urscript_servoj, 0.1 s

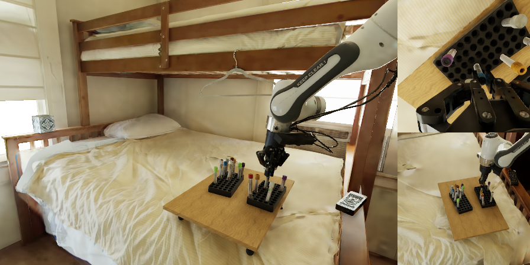R joints -25 8 10 -127 1 140 12, 545 -134 296, 7 3 -100, 47 88 6, 16. Camera 194 599 617, 69 -69 -22, -70 -71 3
servoj([-0.4335, 0.1459, 0.1785, -2.2200, 0.0229, 2.4471, 0.2145])
rq_move(209)

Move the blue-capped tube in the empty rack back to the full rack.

servoj([-0.4139, 0.0930, 0.1965, -2.1287, 0.0140, 2.2886, 0.2622])
rq_move(255)
